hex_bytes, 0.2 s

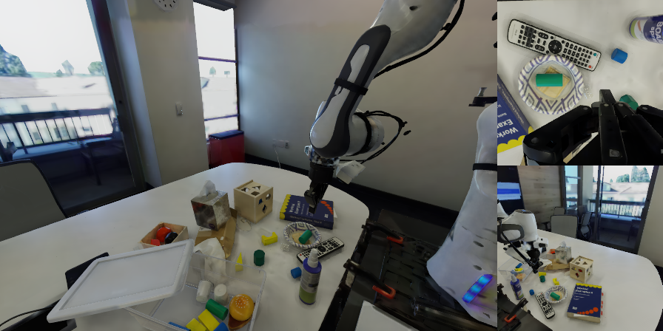R 203 382 555, -9 100 -3, -66 -8 -74, 0. Camera 603, -1 37 93, 100 2 0

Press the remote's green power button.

8148378F08308227F4FFD
